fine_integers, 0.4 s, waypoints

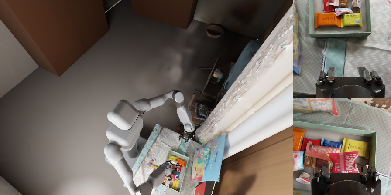R 501 -65 102, 28 6 -96, 24 -97 1, 67. L 461 301 130, 0 -20 -98, -100 -8 2, 56. Camera 367 -347 1858, -25 47 -84, 88 47 0
50091,-6462,10208,-30642,-3705,-4534,6684,46054,30140,13009,21963,-20237,2005,5600

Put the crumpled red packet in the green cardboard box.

53568,-7742,6201,-31085,-1575,-5248,6440,46064,30127,13011,21954,-20233,2011,5654
